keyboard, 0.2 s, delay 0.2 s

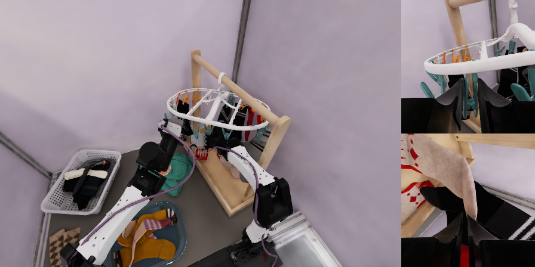R 67 679 605, -32 60 73, -5 -78 62, 4. L -73 448 477, 32 -32 89, 94 20 -27, 17. Camera 916, 0 73 68, 100 0 0

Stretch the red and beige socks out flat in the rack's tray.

R> a4 f4 s3 k3 e5 j6 x4 L> x5
